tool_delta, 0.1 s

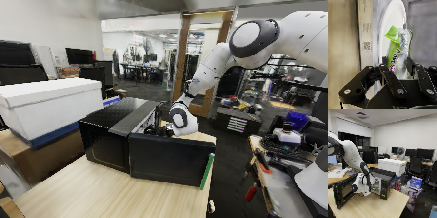R -92 469 606, -87 47 17, -45 -88 12, 43. Camera 561, 3 40 92, 100 -8 0

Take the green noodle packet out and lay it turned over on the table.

R516523470494504495460
